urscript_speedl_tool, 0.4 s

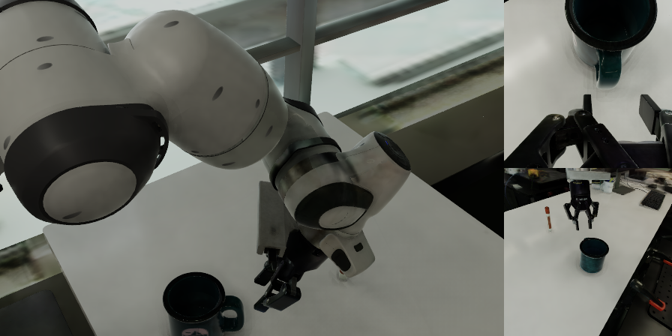R 16 789 636, -51 86 1, 1 0 100, 50. Camera 891, 0 63 77, 100 0 0

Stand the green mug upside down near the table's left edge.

speedl(in_tool([-0.002, 0.000, 0.084, 0.00, 0.20, 0.00]), a=5)
rq_move(110)
